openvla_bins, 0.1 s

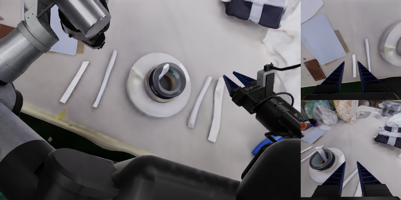R 260 -80 760, -45 -68 58, 89 -32 31, 38. L -200 -182 724, -19 -1 98, 85 50 17, 44. Camera 849, 29 -14 -95

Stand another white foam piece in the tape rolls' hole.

133 127 128 126 130 130 96 129 129 129 126 127 127 106
